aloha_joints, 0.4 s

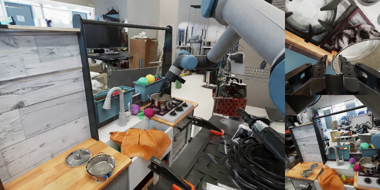R joints -226 -27 67 -127 -59 92, 725 -367 205, 34 39 -86, -68 73 6, 24. Camera 181 459 550, 61 -72 -34, -76 -65 0
[-3.937, -0.477, 1.169, -2.220, -1.035, 1.598, 0.28]

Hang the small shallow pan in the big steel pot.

[-3.948, -0.539, 1.181, -2.165, -1.035, 1.586, 0.35]
